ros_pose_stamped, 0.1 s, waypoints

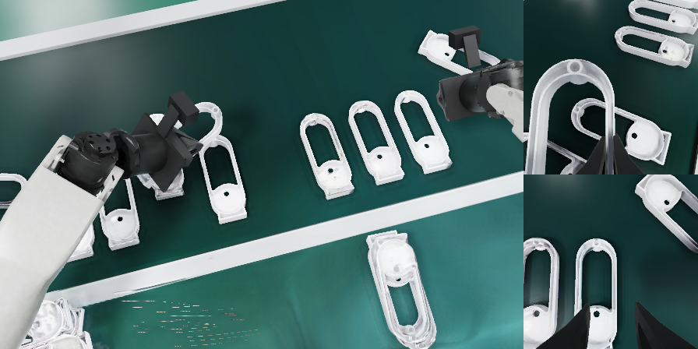R 639 -460 119, 52 0 -85, 1 -100 1, 36. L 638 -15 145, 30 -68 -66, -92 -39 -1, 6. Camera 166 -3 1008, 42 -11 -90, -25 -97 0
right_pose: {position: {x: 0.6394, y: -0.4601, z: 0.1192}, orientation: {x: 0.962, y: 0.006, z: 0.272, w: 0.001}}
right_gripper: {position: 0.0356}
left_pose: {position: {x: 0.6382, y: -0.0149, z: 0.1455}, orientation: {x: 0.760, y: -0.505, z: 0.345, w: 0.220}}
left_gripper: {position: 0.0060}

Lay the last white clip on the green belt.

right_pose: {position: {x: 0.6400, y: -0.4597, z: 0.1200}, orientation: {x: 0.962, y: 0.005, z: 0.272, w: 0.002}}
right_gripper: {position: 0.0360}
left_pose: {position: {x: 0.6905, y: 0.0169, z: 0.1415}, orientation: {x: 0.830, y: -0.391, z: 0.360, w: 0.172}}
left_gripper: {position: 0.0000}
